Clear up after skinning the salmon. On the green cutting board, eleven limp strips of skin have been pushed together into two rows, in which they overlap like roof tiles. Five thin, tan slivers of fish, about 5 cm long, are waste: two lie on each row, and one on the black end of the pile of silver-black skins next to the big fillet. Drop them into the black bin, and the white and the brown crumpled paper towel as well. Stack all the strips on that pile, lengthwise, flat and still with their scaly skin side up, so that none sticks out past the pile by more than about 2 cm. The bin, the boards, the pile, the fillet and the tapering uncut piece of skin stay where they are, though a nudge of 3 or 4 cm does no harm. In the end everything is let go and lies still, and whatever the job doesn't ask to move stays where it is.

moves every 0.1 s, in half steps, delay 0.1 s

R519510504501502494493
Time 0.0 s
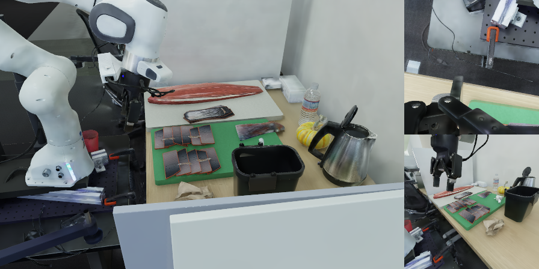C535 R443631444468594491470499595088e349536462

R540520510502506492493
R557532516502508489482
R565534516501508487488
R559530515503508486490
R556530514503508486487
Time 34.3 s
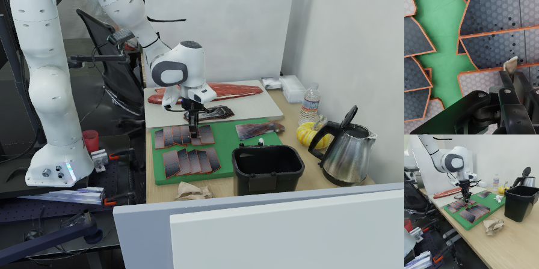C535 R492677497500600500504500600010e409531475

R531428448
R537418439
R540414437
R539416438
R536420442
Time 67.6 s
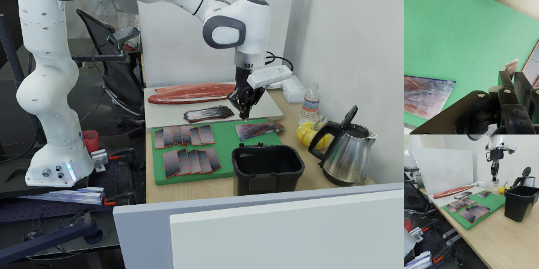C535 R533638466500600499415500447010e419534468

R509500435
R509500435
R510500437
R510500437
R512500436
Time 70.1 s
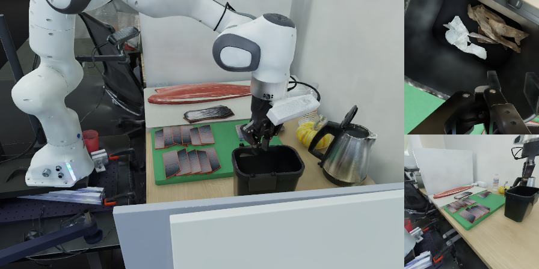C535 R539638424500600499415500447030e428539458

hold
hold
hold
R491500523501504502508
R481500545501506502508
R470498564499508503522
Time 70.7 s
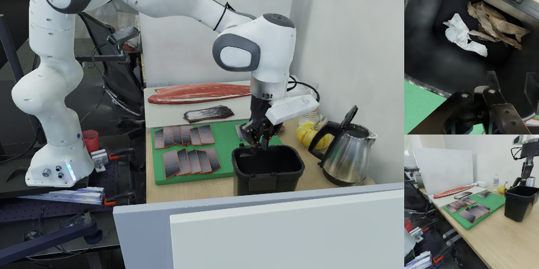C535 R538638427499600500414499448035e427539459

R468498565498510501515
R469502560498508501513
R471508559498508501515
R471512559498510501512
R472512560498508501510
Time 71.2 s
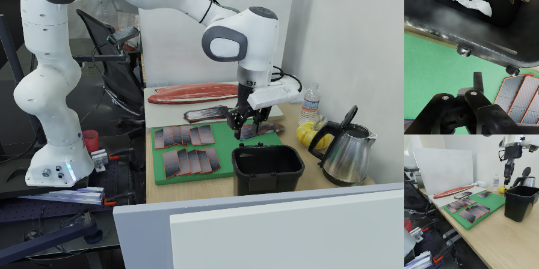C535 R530639444497600500410498456060e420535464

R471518559497508502500
R471522556497510502500
R473524555498510501500
R473526555498508501500
R473528555499508503500
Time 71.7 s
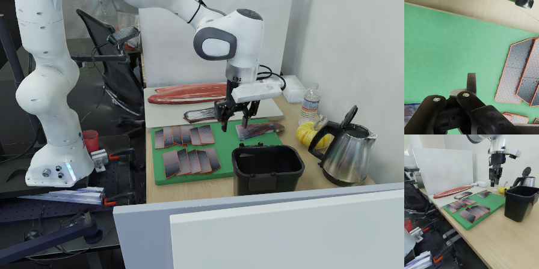C535 R523644459495600499407495464066e416533467

R476532555498508501500
R475530554498510501500
R473530555498510501500
R473528555498508501500
R476530555498508501500
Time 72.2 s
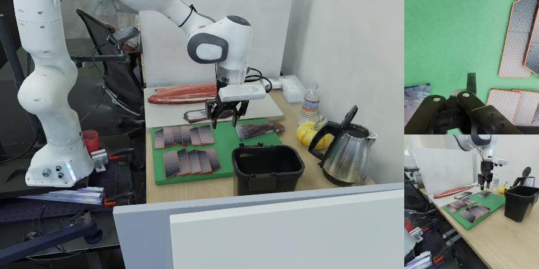C535 R517653474493600498404493472066e415532470

R475532554499510503500
R476530553499510503500
R478532554500508500500
R476532555500508500500
R476530553498508501500
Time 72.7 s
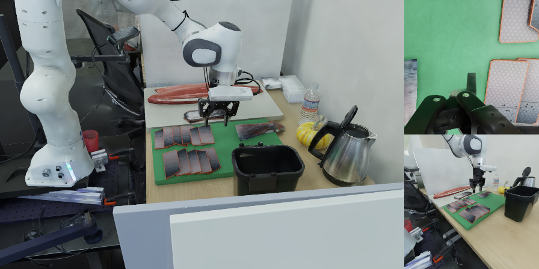C535 R510661489491600498402491480066e415533473

R487518532
R492512524500504500500
R489512521500506500500
R487516527
R491514523500502500500
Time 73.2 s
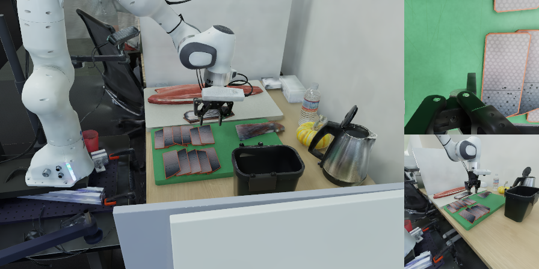C535 R506666498490599498402490485066e416533475

R494510513501504502500
R496506512
R495506515
R495506515
R494508513500502500500
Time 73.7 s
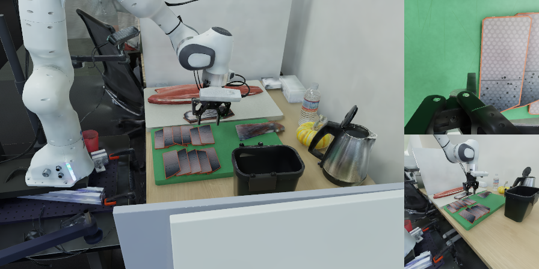C535 R504668502489599499401489487066e417534476

R495508510
R497504507
hold
hold
hold
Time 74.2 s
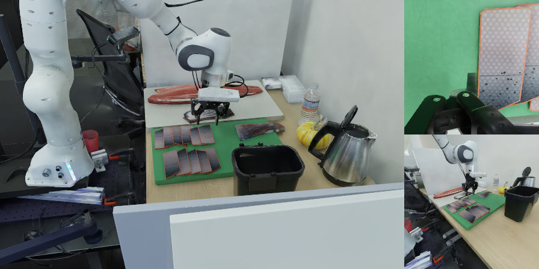C535 R504669503489599499401489488066e418534476

R501518502
R499532503500502500500
R499534503
R501524502
R500516500
R498518501
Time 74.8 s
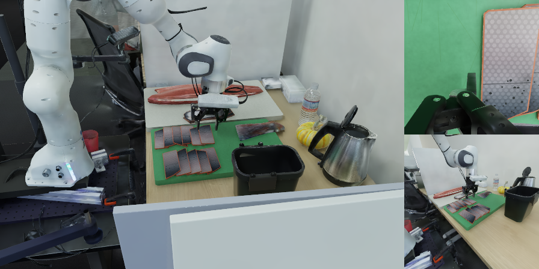C535 R504675504489599499401489489066e422536477

R500518500
R500514500
R499514498
R499514498
R500510500
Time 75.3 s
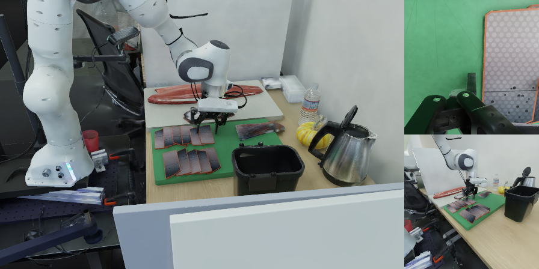C535 R503679504489599499401489489066e424537477

R502504499497500499490
R502500499497500499490
R500500500499500498481
R500500500500500500489
R499500498500500500491
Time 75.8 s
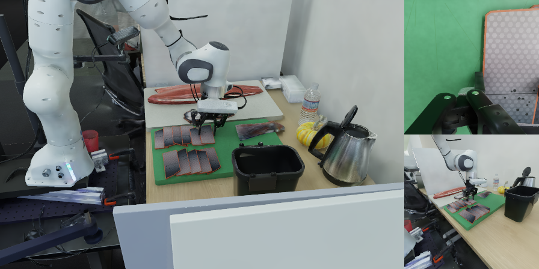C535 R503680504489599499401489489053e424537478

R499500498500500500493
R499500498500500500493
R500500500500500500493
R499478506500500500460
R500454512
R501442516500516500490
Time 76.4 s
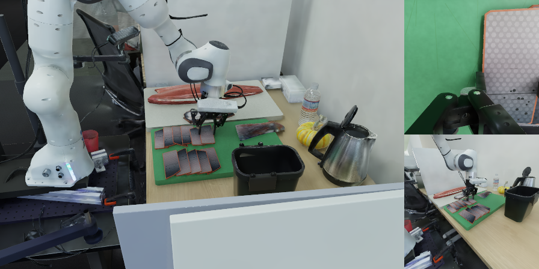C535 R503678504490599498401490489052e423537477

R501450516499530498490
R501470521498536497490
R501474528498538497490
R502482537499538498490
R504486540499538498490
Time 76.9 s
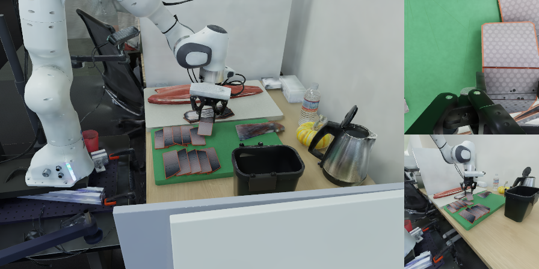C535 R503668510491600500402492518051e417534478

R504492545496538498490
R504496547496538498490
R505496546498536497490
R509496544498538497490
R507494545498538497490
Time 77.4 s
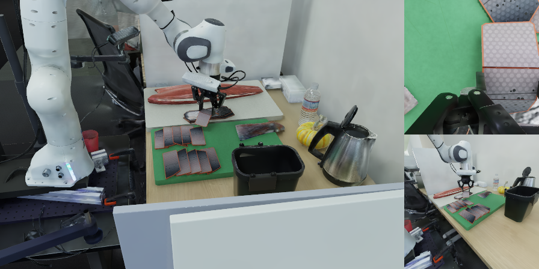C535 R504666521493600501415494552051e417534480

R507496548498536497490
R507496545498538497490
R507496545497538495490
R507496545495538496490
R506496543498538497490
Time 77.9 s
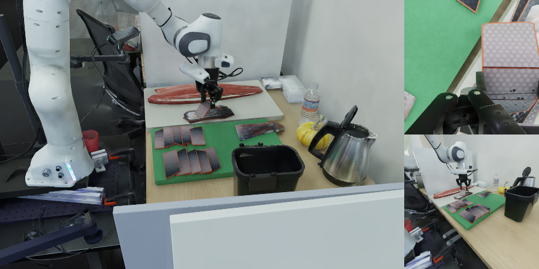C535 R505664533497600501439497579051e418535484

R507506533498538497490
R507514526498538497490
R505532518498534497490
R506538510498528497490
R506526501498516497490
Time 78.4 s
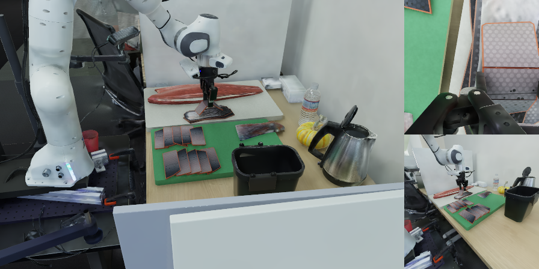C535 R505668541499600500469500595051e421538487

R503520501
R501518502
R503522501
R506520501
R504512502
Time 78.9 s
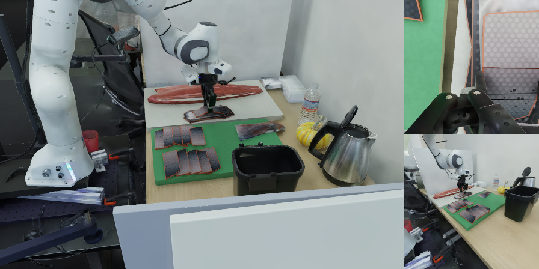C535 R505675541500600499473500596051e424540489

R503512501
R503514501
R503516501
R504510502500500500515
R504502502500500500515
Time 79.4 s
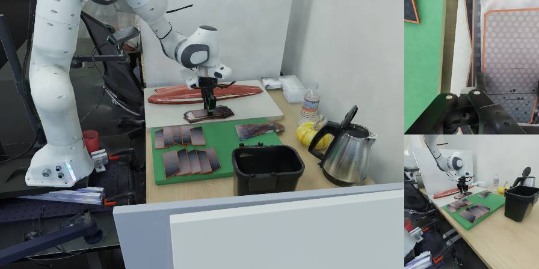C535 R505678540500600499473500596051e426541490

R504496502500500500515
R501498502500500500509
hold
hold
R500480496500496500500
R498462489500494500500
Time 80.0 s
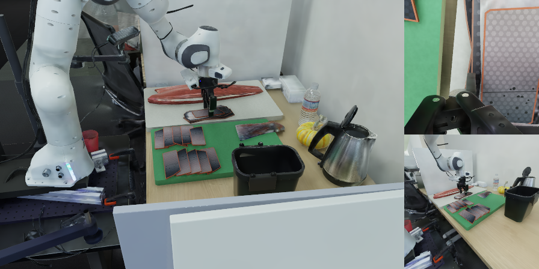C535 R506678541500600499472500596067e426541490

R492466476501480502500
R490486469502468503500
R489502464503464505500
R492498465504464502500
R489492467504464502500
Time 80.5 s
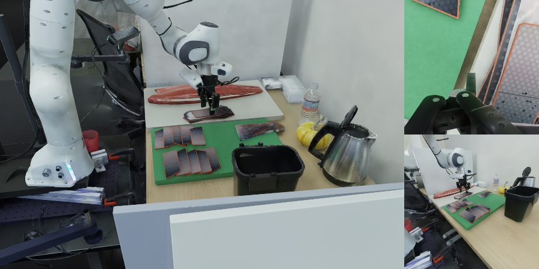C535 R504673534498600500450499586067e422538486

R489494464502464503500
R491496463502466503500
R489496464502466503500
R488496465504464502500
R488496465504464502500
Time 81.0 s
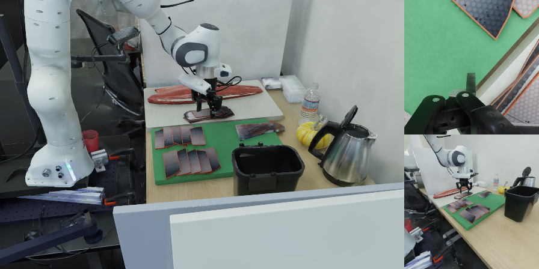C535 R502671524495600500424496564067e419535482

R491496463502464503500
R491496463502464503500
R489494464503466505500
R488496463503466505500
R489496464502464503500
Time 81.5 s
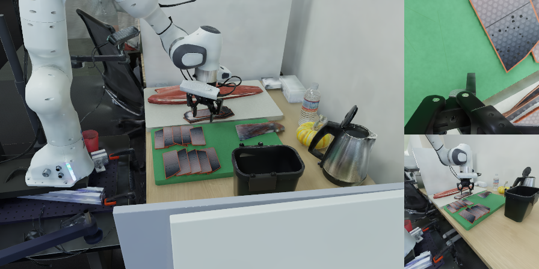C535 R500670514492600500407492535067e416534479

R490496466504464502500
R492498479503480501500
R494496480501484502500
R494498483501478502500
R494498475501478502500
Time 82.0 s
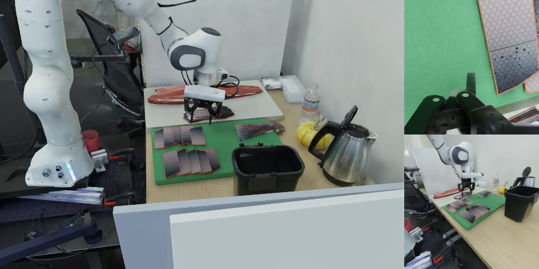C535 R498670508490600500401490510067e414532477

R497498483500488500500
R496498490500492500500
R496498490501488502500
R495498484501486502500
R497498483501486502500
